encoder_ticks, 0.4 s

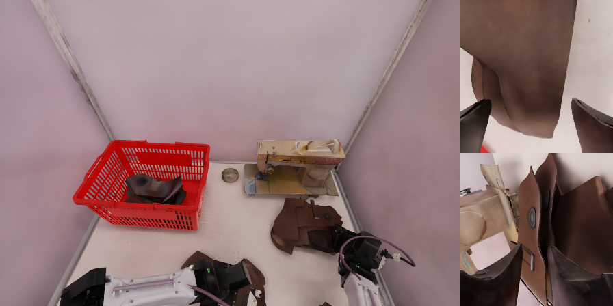R joints -34 58 20 5 -6 85, 284 -438 98, 74 -38 -55, -50 23 -84, 25. L joints -75 94 64 -45 -7 35, 118 14 64, 14 -21 -97, -93 29 -20, 83. Camera -68 -22 878, 71 -2 -71, -3 -100 0
1655,2704,2279,2100,1979,3012,25,1195,3120,2777,1537,1974,2447,83

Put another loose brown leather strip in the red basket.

1655,2704,2279,2100,1979,3012,26,1198,3120,2766,1545,1973,2443,84
